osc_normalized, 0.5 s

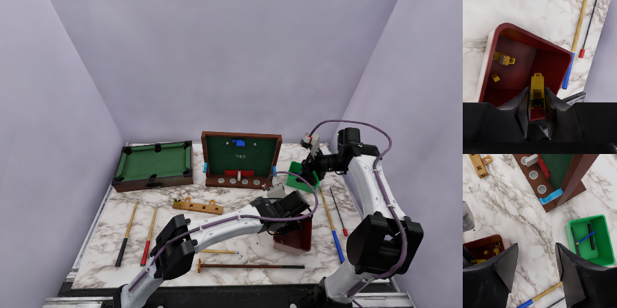R 383 -278 224, 43 66 -62, 84 -55 0, 57. L 229 -239 116, 42 -47 -78, 9 -83 55, 16. Camera -96 -5 840, 68 -2 -73, -2 -100 1

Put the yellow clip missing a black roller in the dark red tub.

[0.000, 0.000, 0.000, 0.000, 0.000, 0.000, -0.30, -0.016, 0.032, -0.026, 0.046, 0.020, 0.001, 0.16]
